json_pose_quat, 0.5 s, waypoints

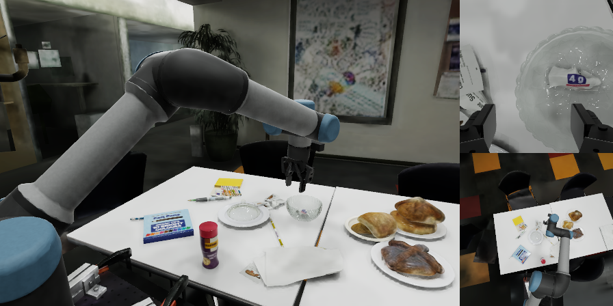R 804 -102 110, 2 7 -100, -36 -93 -7, 54. Camera -107 -450 517, 79 55 -28, 56 -83 -3
{"arm": {"position": [0.804, -0.102, 0.110], "rotation": [0.035, -0.983, 0.183, -0.001], "gripper": 0.054}}

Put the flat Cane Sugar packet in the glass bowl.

{"arm": {"position": [0.832, -0.023, 0.081], "rotation": [0.086, -0.995, 0.046, -0.008]}}
